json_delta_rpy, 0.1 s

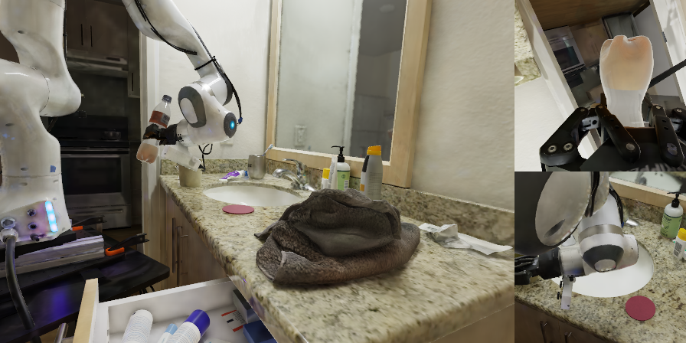R 348 45 178, -7 98 -17, -92 0 39, 49. Camera -217 -819 216, 80 58 -14, 59 -80 4

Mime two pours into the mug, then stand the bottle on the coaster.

{"arm": {"rotation": {"roll": -1.0, "pitch": 9.5, "yaw": -1.8}, "grip": 0.11}}
